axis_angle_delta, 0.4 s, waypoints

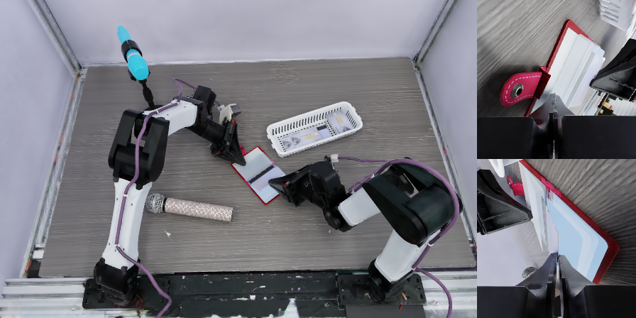R 284 -68 26, 67 52 -53, -42 -33 -85, 2. L 361 21 16, -18 -79 -59, -10 -58 81, 0. Camera -166 14 960, 49 2 -87, -1 -100 -2

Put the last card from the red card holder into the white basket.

right position: -1.4 -1.3 1.7; rotation: -0.61 0.79 0.02 3.0; gripper: 0.0
left position: 0.1 0.1 -0.4; rotation: 1.00 -0.02 -0.05 1.1
